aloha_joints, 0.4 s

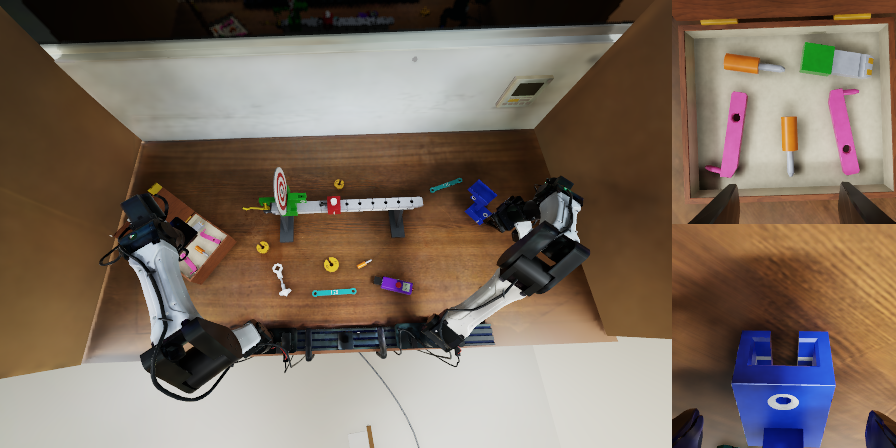R joints -43 128 102 -61 -20 102, 366 -513 62, 27 21 -94, -61 79 0, 66. L joints 33 83 73 -56 -8 -18, 270 452 196, 25 33 -91, 80 -59 0, 40. Camera 40 22 909, 35 0 -94, -3 -100 -1
[0.573, 1.446, 1.269, -0.978, -0.142, -0.315, 0.43, -0.751, 2.227, 1.772, -1.058, -0.350, 1.774, 0.71]

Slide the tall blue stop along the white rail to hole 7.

[0.573, 1.446, 1.269, -0.978, -0.142, -0.315, 0.43, -0.736, 2.256, 1.739, -0.989, -0.350, 1.791, 0.71]
